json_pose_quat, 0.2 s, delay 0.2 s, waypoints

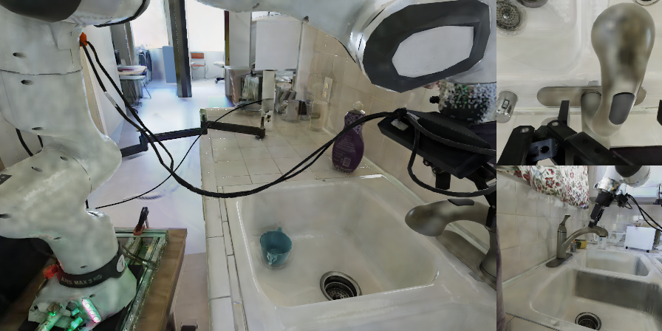R 680 -87 197, 34 5 -94, -16 99 0, 85. Camera 322 -408 433, 3 88 -47, 100 -2 3
{"arm": {"position": [0.680, -0.087, 0.197], "rotation": [0.172, -0.077, 0.982, 0.013], "gripper": 0.085}}

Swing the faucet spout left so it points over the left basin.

{"arm": {"position": [0.684, -0.083, 0.176], "rotation": [0.173, -0.064, 0.983, 0.012], "gripper": 0.024}}
